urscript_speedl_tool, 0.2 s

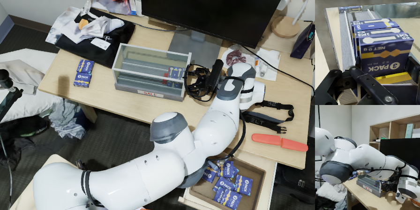R 117 1049 624, -86 34 38, 41 1 91, 70. Camera 1122, 0 90 43, 100 0 0

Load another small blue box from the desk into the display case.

speedl(in_tool([-0.002, 0.001, 0.000, 0.00, 0.00, 0.00]), a=5)
rq_move(52)
